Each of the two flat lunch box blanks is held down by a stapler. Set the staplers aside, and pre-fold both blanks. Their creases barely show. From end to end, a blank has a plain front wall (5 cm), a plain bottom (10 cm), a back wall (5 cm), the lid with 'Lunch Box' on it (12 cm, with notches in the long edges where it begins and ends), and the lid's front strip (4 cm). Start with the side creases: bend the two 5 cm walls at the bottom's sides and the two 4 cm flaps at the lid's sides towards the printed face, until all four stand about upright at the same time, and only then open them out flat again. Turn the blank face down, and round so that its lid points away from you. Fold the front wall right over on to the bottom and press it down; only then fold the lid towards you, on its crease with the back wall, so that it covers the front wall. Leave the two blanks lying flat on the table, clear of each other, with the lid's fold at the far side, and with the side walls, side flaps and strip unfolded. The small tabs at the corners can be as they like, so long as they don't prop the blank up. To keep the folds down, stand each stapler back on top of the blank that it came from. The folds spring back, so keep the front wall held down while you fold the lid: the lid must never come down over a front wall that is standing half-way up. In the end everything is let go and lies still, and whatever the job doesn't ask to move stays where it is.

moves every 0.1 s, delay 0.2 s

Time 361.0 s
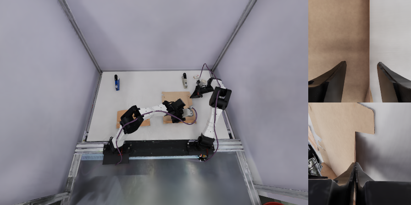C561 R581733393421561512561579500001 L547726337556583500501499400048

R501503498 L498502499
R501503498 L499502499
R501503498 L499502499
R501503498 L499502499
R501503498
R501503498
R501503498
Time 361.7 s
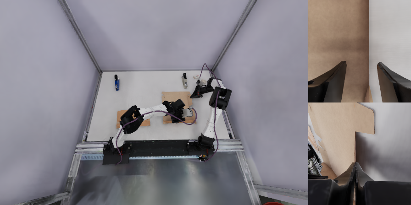C561 R581733393421560512561579499001 L547726337556583499501499400048

R501503498
R501503498
R501502498
R501503498
R501502498 L500500512
R501502499 L500500524
R501502499 L500504531501500500505
R500502499 L502509535501500500505
L502524525502501501500
L501536514502503503500
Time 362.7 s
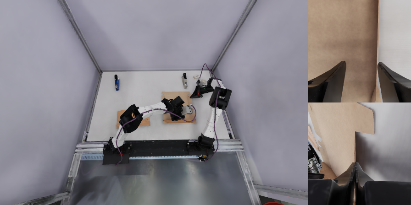C561 R581734393421560512560580499001 L546724341556583502502501400049

L501540506503503503500
L502540505504502502500
L503529502511501502500
L504518501518500502500
L505507498524500502492
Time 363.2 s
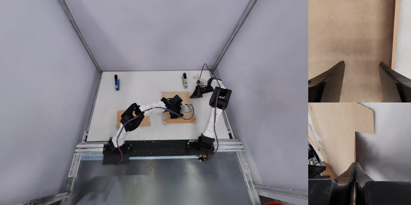C561 R581734393421560512560580500001 L545729348557582506502506400052

L508493495528501500492
L509489496530501498483
L509491500531500497488
L508495503532498497481
L509496503532498497488
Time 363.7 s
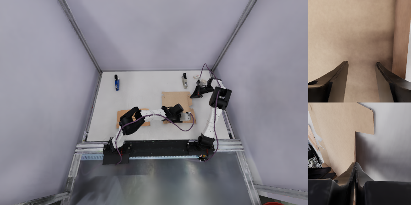C561 R581734393421560512560580499001 L544733343553581525498531405038

L509496502532498497481
L508496501531498497488
L506497501531498497481
L507496501531497496488
L507499500523497496494
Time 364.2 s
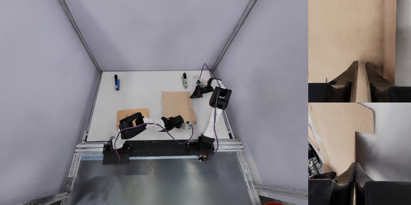C561 R581734393421560512560580499001 L545734340554568549495561421009

L506503500515496497500
L504509499508496498500
L501511500505497499500
L500516499503498500500
L500521498
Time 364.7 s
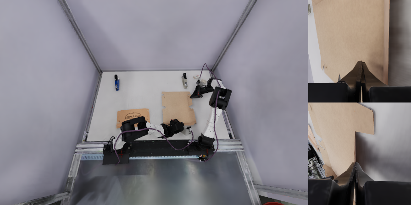C561 R581734393421560512560580499001 L546731338557554562498576435000

L501523497
L501523497
L500521497
L500518498
L500516499
